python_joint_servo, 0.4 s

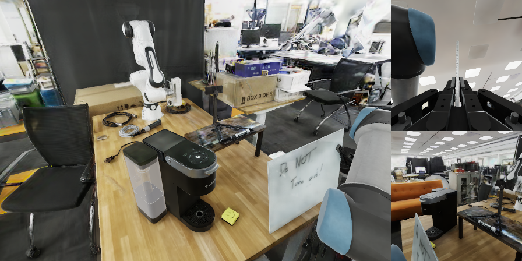R joints -261 -8 85 -203 69 -10, 289 -413 227, 28 59 76, 96 -21 -20, 5. Camera 156 415 682, 68 -54 -49, -63 -77 -3
arm.servo_j([-4.563, -0.133, 1.492, -3.551, 1.197, -0.168])
arm.gripper.move(0.005)

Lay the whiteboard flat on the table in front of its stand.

arm.servo_j([-4.555, -0.131, 1.485, -3.535, 1.111, -0.113])
arm.gripper.move(0.000)
